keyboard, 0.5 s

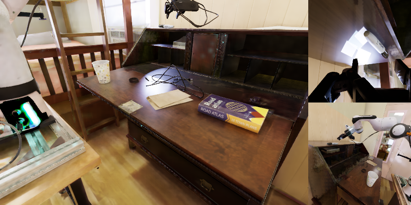R 115 -42 1101, -20 63 75, -96 0 -26, 57. Camera 268, 0 46 89, 100 1 0

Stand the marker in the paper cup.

> a11 f31 w24 q1 x1
